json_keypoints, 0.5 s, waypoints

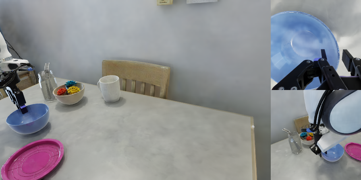R 568 270 67, -2 -12 -99, 19 98 -12, 34. Camera 283 -465 431, 76 46 -45, 49 -87 -8
{"arm": {"points": [570.8, 284.5, 186.5, 563.0, 244.2, 70.6, 573.0, 296.7, 64.2]}}

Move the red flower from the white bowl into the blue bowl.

{"arm": {"points": [591.5, 277.3, 238.3, 582.5, 235.2, 122.0, 595.7, 296.1, 115.8]}}
